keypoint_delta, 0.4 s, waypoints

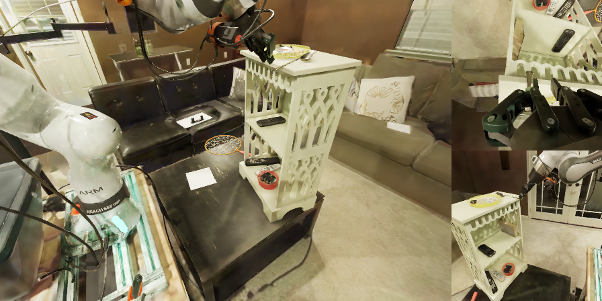R 124 130 674, 54 77 35, -54 -1 84, 28. Camera 894, -2 58 82, 100 4 0

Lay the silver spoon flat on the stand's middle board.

R540477506501497505506498497
